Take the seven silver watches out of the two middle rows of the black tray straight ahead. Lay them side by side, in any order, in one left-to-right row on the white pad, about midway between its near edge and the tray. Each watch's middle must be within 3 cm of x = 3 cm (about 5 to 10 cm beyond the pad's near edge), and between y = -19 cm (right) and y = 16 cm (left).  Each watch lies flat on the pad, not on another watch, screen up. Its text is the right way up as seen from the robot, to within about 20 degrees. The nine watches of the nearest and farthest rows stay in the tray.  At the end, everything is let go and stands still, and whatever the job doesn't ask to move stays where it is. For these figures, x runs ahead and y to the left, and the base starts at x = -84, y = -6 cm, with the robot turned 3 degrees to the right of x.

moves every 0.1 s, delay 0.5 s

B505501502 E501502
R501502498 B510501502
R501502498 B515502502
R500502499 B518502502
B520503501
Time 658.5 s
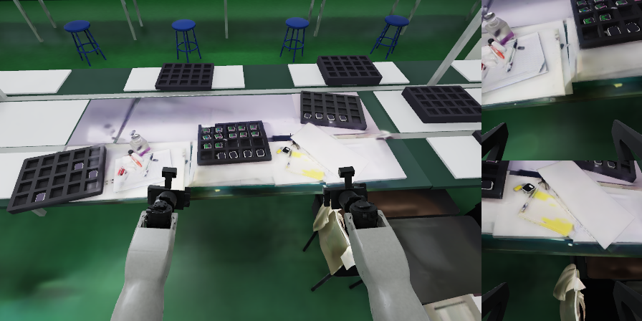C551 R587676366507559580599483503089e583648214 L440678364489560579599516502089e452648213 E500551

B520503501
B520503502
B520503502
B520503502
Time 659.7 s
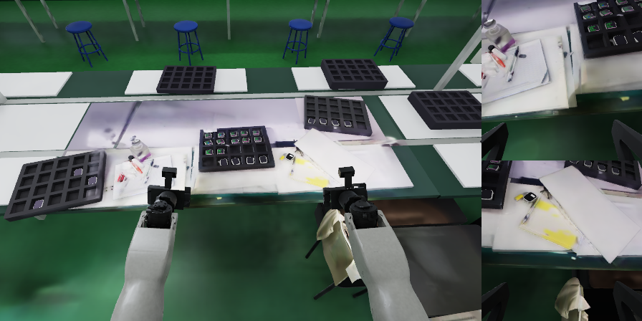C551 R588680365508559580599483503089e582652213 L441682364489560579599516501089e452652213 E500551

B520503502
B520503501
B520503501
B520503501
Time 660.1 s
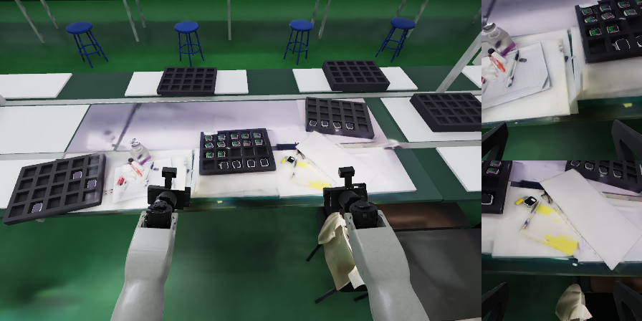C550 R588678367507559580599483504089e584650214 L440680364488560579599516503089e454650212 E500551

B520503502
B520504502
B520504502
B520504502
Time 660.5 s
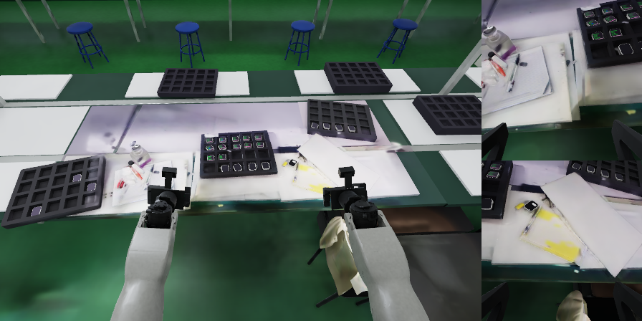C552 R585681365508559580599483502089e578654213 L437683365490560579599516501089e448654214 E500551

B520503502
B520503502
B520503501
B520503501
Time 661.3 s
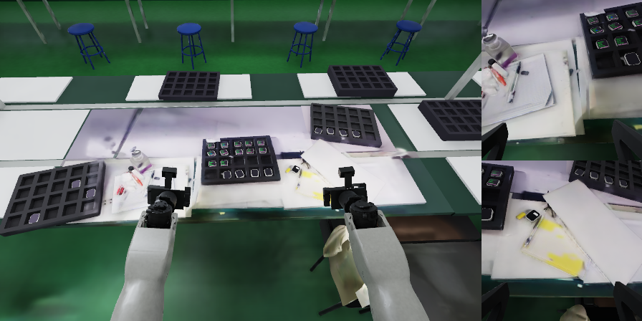C552 R588681365508559580599483502089e582654213 L441683365489560579599516501089e452654213 E500551

B520503501
B520503501
B520503502
B520503502
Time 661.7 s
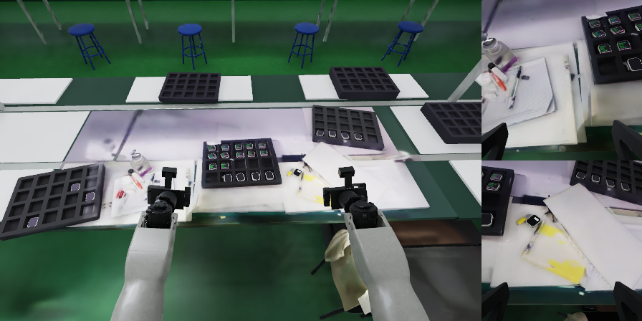C551 R589681368508559580599483502089e583653216 L442683368489560579599516501089e452653216 E500551

B520503502
B520503502
B520503501
B520503502
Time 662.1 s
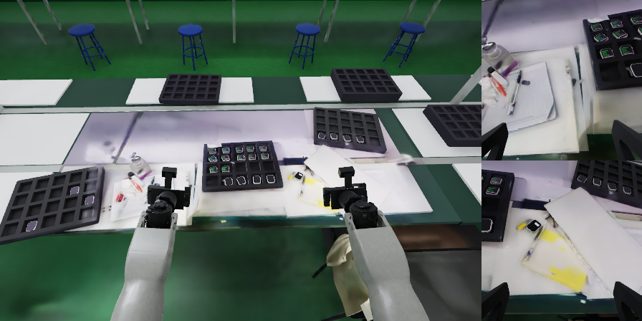C551 R588680367507559580599483504089e583652215 L440682365488560579599516502089e453652213 E500551

B520503502
B520503502
B520503501
B520503501
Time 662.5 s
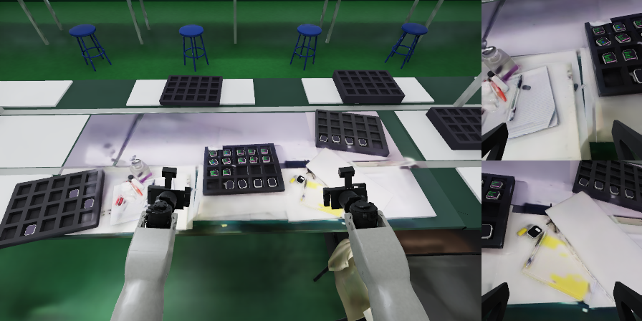C551 R587677367507559580599483504089e583649215 L440679365488560579599516502089e452649213 E500551

B520503502
B520503502
B520503502
B520503502
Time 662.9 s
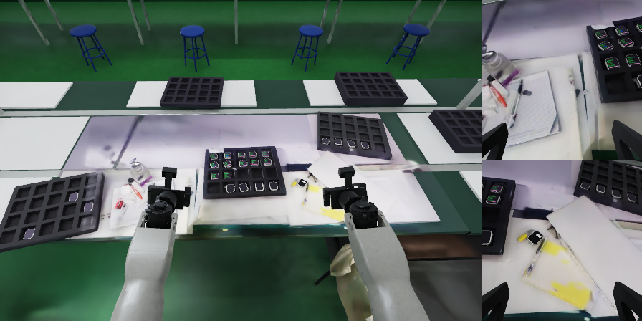C551 R592678367509559580599483502089e585651215 L444680367490560579599516501089e454651215 E500551

B521503501
B521503501
B521503502
B520503502
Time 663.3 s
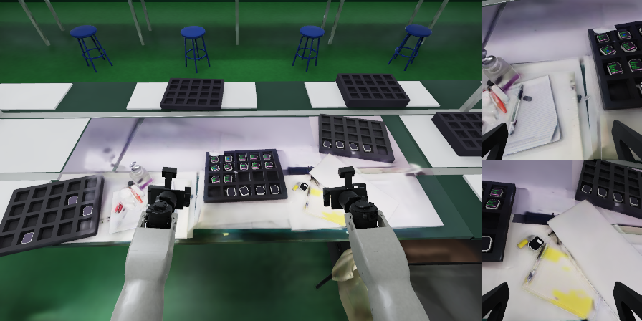C552 R591683365508559580599483502089e584655213 L443685365489560579599516501089e454655213 E500551

B520503502
B520503502
B520503501
B520503501
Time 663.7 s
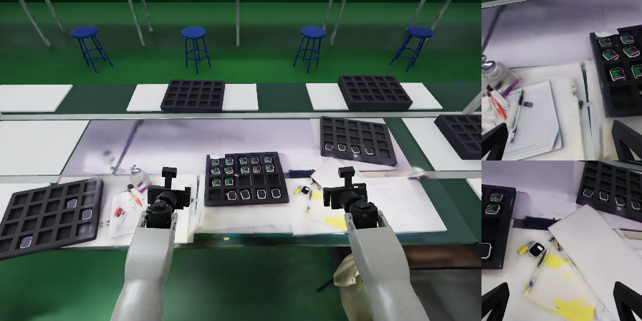C551 R590680367509559580599483502089e583652215 L443682368490560579599516501089e453652216 E500551

B520504501
B520504502
B520503502
B520503502
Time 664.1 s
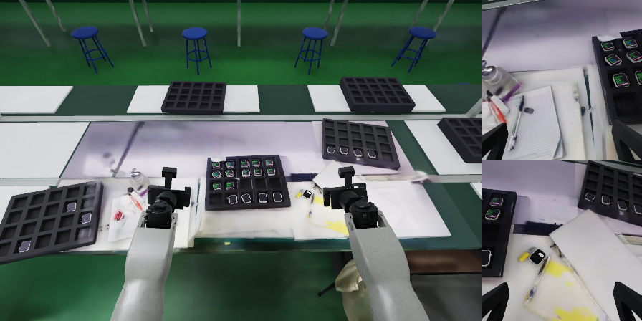C552 R584682364508559580599483503089e579654212 L437684363489560579599516502089e449654211 E500551

B520503502
B520503502
B520503502
B520503501
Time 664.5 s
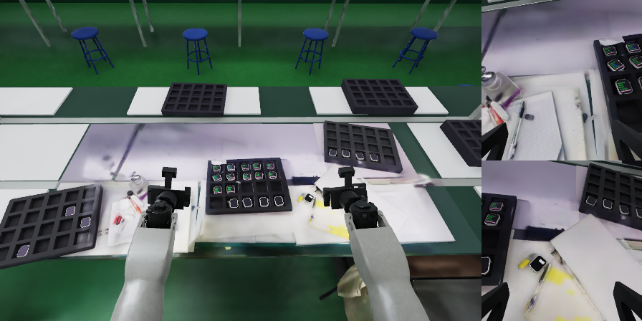C551 R586680365508559580599483503089e581652213 L439682364489560579599516502089e451652212 E500551

B520503501
B520503502
B520503502
B520503502
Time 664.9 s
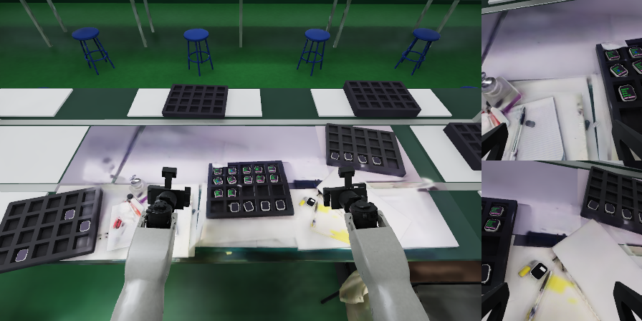C552 R587682372508559580599483503089e582654220 L439684370489560579599516502089e451654219 E500551

B520503501
B520503501
B520503502
B520503502
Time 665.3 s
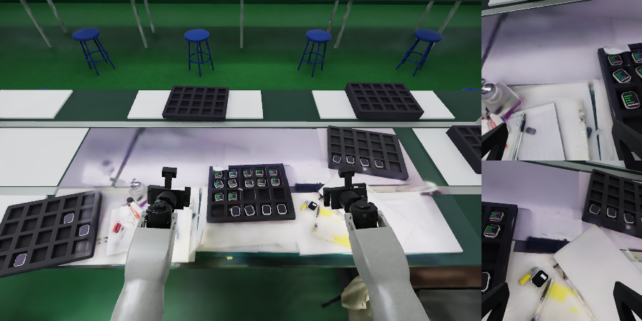C551 R587679365508559580599483502089e581651213 L439681365489560579599516501089e450651213 E500551

B520503502
B520503502
B520503501
B520503501
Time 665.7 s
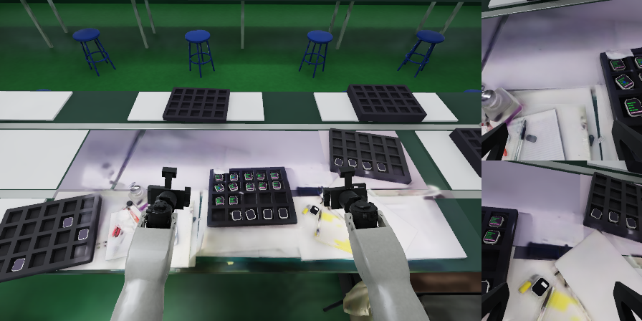C552 R586684366508559580599483502089e580656214 L439686365489560579599516501089e450656213 E500551

B520503502
B520503502
B520503502
B520503502
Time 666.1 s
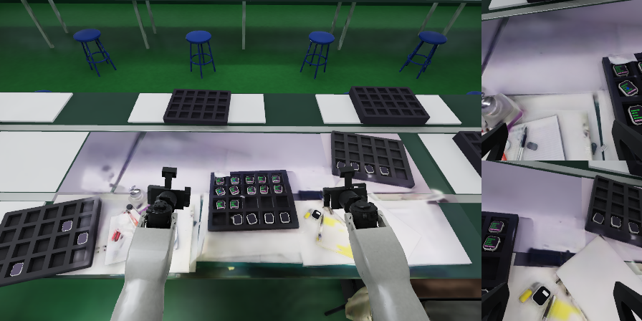C552 R589681362508559580599483502089e583653210 L442683362489560579599516501089e452653210 E500551

B520503502
B521503501
B521503501
B520503501
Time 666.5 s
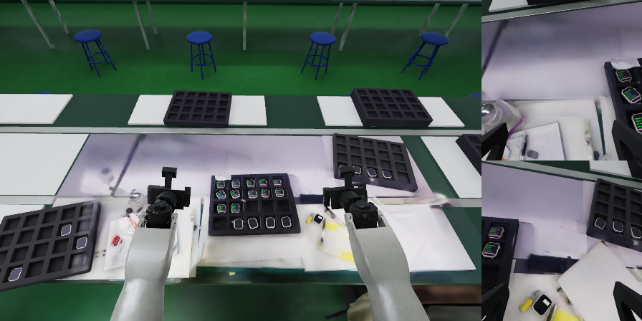C551 R585678368508559580599483502089e578650216 L437680368490560579599516501089e448650217 E500551

B520503502
B520503502
B520503502
B520503502
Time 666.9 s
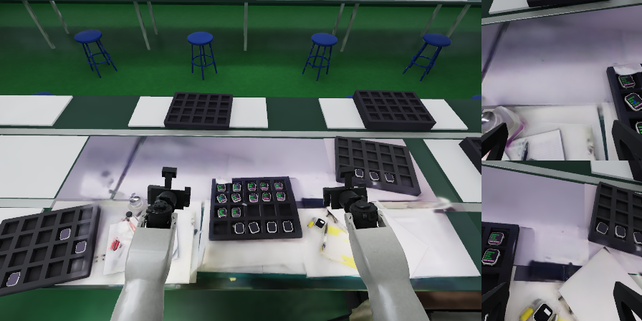C551 R587682366508559580599483502089e581654214 L440684365489560579599516501089e451654213 E500551

B520503502
B520503502
B520503501
B520503501
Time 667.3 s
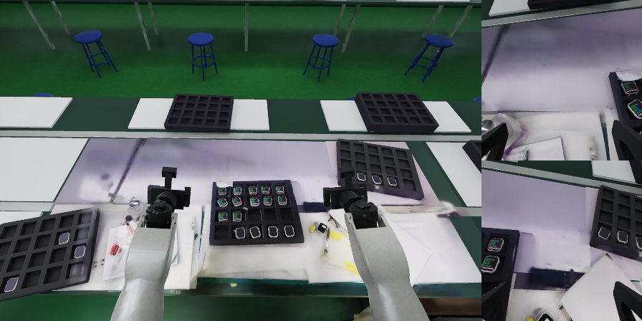C551 R587682363509559580599483502089e579654211 L439684363490560579599516501089e449654211 E500551

B520503502
B520503502
B520503502
B520503502
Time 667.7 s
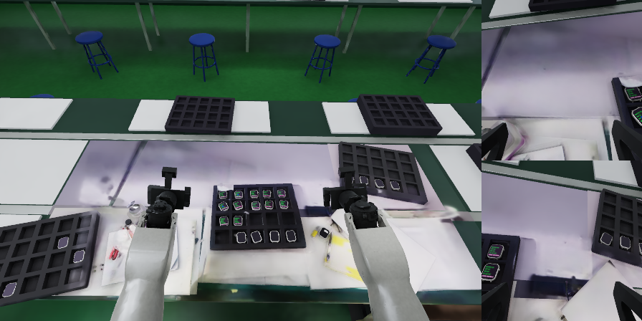C551 R588681366508559580599483502089e581653214 L440682366490560579599516501089e451653214 E500551

B520503501
B520503501
B515503501
B511502501
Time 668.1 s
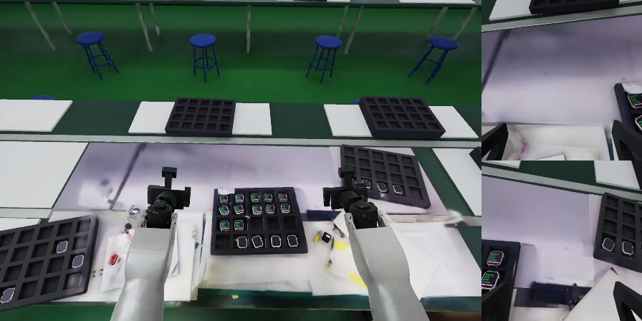C552 R585682366508559580599483502089e579654214 L438684365489560579599516501089e449654213 E500551

B506502501
hold
hold
hold
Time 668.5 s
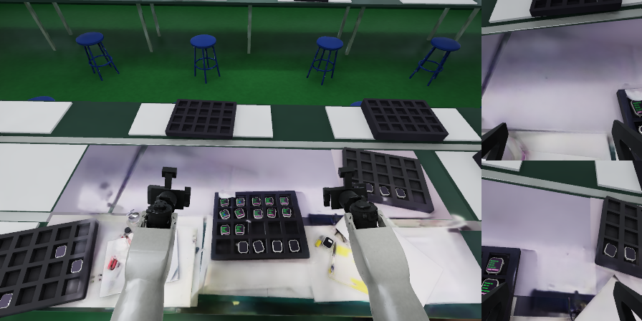C551 R588679367508559580599483503089e582651214 L440681365489560579599516502089e452651213 E500551

hold
L509508500497498499460
L519516501494497498460
L529523501492496496466
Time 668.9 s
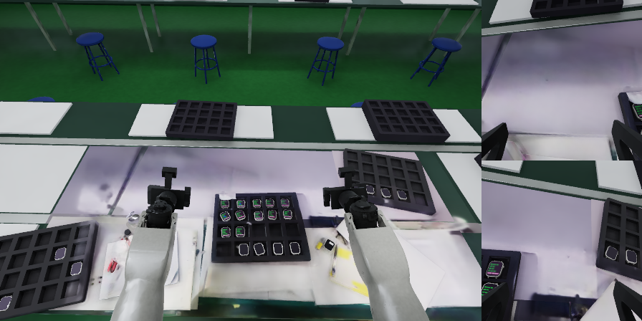C551 R586683370508559580599483503089e581655218 L439685369489560579599516502089e451655217 E500551

L536525503492496495487
L534524503491495496500
L522515502494497498500
L522515502495497498500
L525519502493496497500
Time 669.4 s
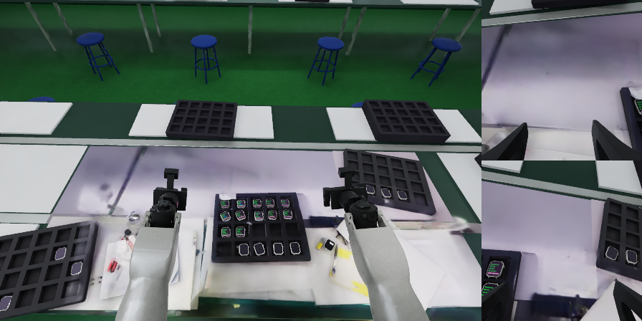C551 R586683370508559580599483503089e581655218 L443690368487566574599514504042e456656219 E500551

L528526501490495496500e522497517
L524516502494497497500e510498512
L524514503495497497500
L523519502493496498500
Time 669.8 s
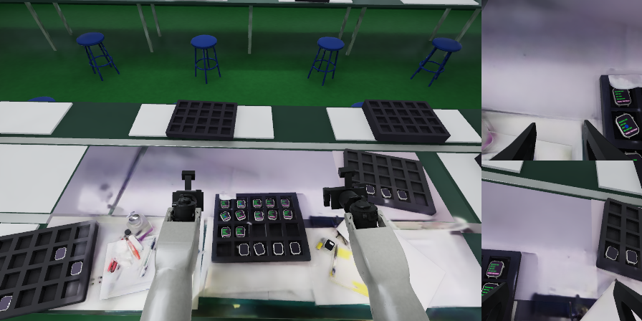C551 R586683370508559580599483503089e581655218 L454697369487572568599511508040e467655224 E500551

L527527501490495497500
L527515502494498496500e509497514
L528513504495497496500e506497514
L522518503493496498500
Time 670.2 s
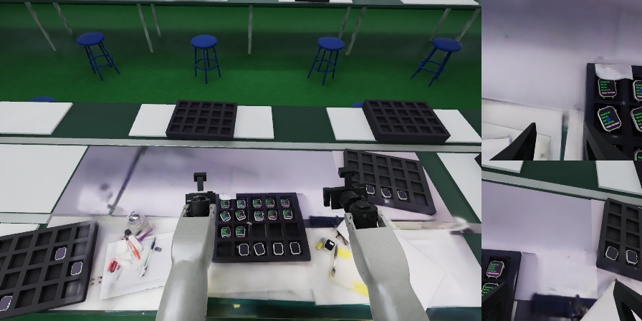C551 R586683370508559580599483503089e581655218 L463706369485580558599509514040e474654230 E500551

Re500500500 L506515502494496500500e504497515
L520514502494497497500
L519508503497499498500
L519516502494497498500e504495516
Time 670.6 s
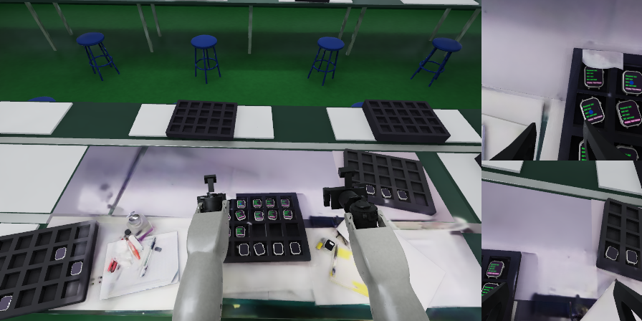C551 R586683370508559580599483503089e581655218 L476713369488585551599504516040e480653234 E500551

L525519502493496497500e505494521
Re500500500 L518515503495498498500e500496517
L515512504495497499500
L512507504497498498500
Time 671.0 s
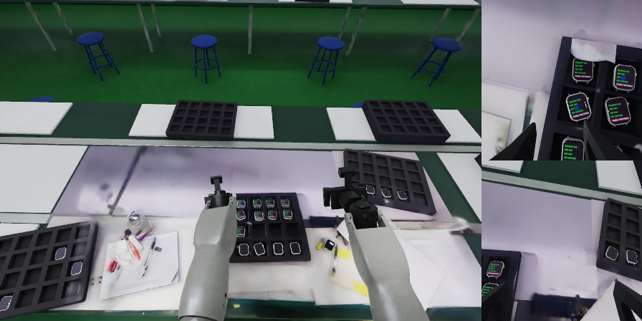C551 R586683370508559580599483503089e581655218 L478720369486590542597506522040e481651240 E500551

L517515502495497498500e500494518
L523516503496497498500e499493520
L520520502494498498500
L511514504496498499500
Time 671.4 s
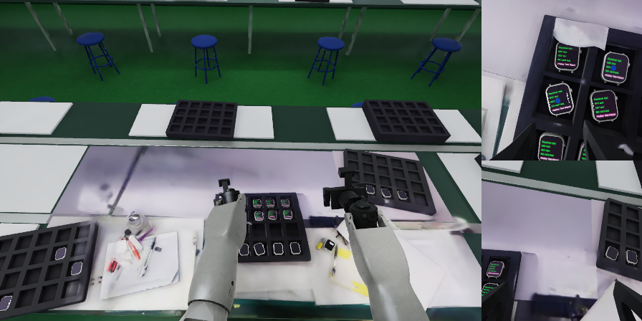C551 R586683370508559580599483503089e581655218 L486726370486593533597505526040e484649247 E500551

L511510503497498499500
L509508502e493497511
L511508501e490499509
L505508501
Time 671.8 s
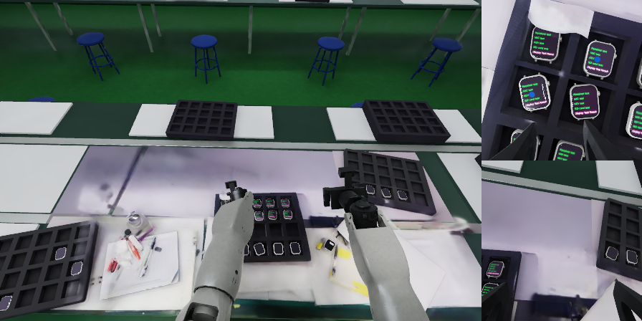C551 R586683370508559580599483503089e581655218 L494733369489596527596504528040e485647252 E500551

L494509501
L496508501
L501507501
L503506501e491499507
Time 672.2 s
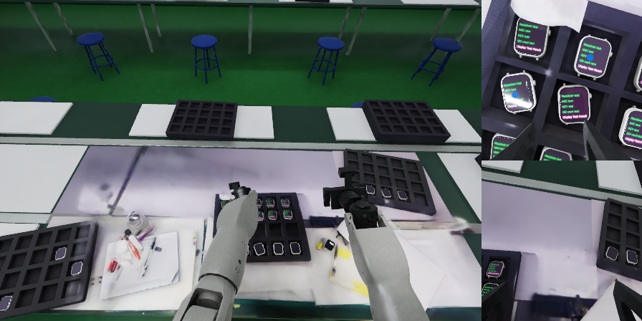C551 R586683370508559580599483503089e581655218 L501736370492596525596501529040e485644257 E500551

L503503501e489500506
L498501502
L490500503
L494501501
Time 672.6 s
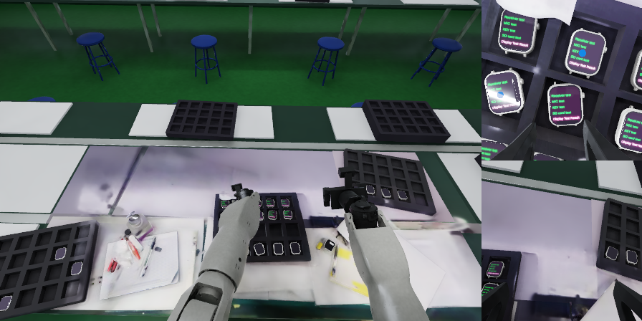C551 R586683370508559580599483503089e581655218 L500739370489596524595503530040e483644259 E500551

L497501500
hold
hold
L497506505
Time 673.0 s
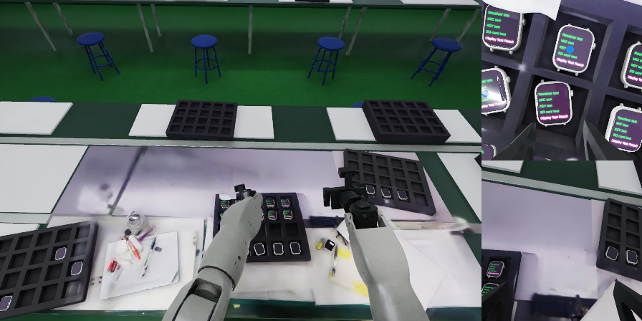C551 R586683370508559580599483503089e581655218 L501740370490596525595502530040e482644260 E500551

L495510508
L495507508
L498505506
L501506503
L502505500e493499505
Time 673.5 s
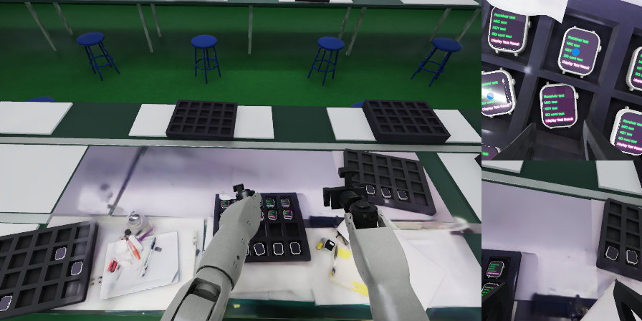C551 R586683370508559580599483503089e581655218 L500741370490596524595503530040e481643262 E500551

L502503500501501500507e492500503
L499503501501500500507
L494505501
L498507500
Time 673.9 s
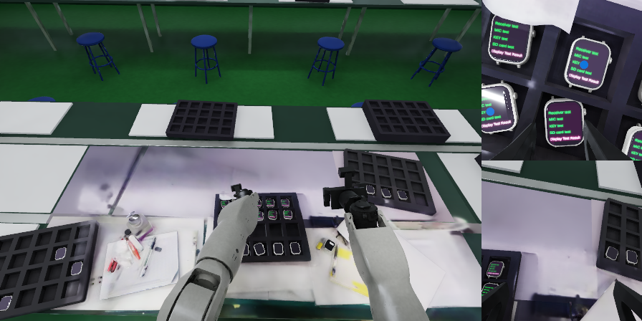C551 R586683370508559580599483503089e581655218 L498744373489596525595503531040e481641266 E500551

L500506500
L500506500
L499504500e496498505
L499502499e495499503
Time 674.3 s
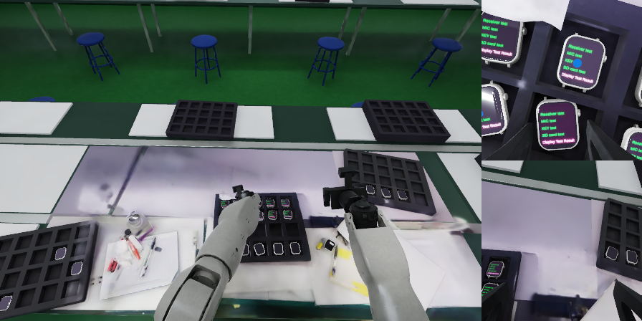C551 R586683370508559580599483503089e581655218 L499745373489596525595503530046e480641267 E500551

L497500500
hold
hold
L498501499
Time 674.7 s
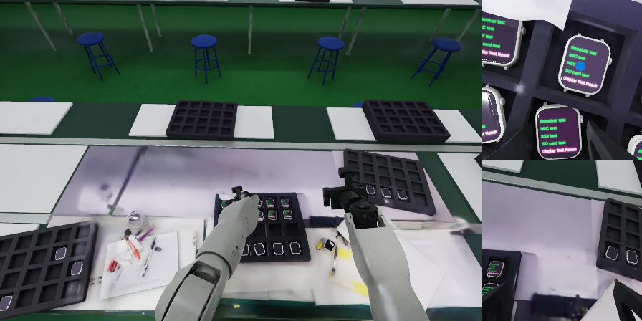C551 R586683370508559580599483503089e581655218 L500747373489596526595503530046e480640269 E500551

hold
hold
R500500500500500500460 L499500500499500500480
R500500500500500500460 L499501500499500500480
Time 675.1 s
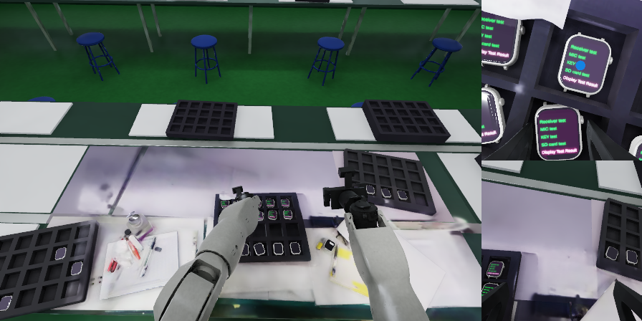C551 R586683370508559580599483503089e581655218 L500747373489596526595503530046e479640269 E500551

R500500500500500500460 L501500500500500500489
R500500500500500500476 L501500500500500500490
R500500500500500500492 L501500500500500500490
L502500501500500500490
L502500500
hold
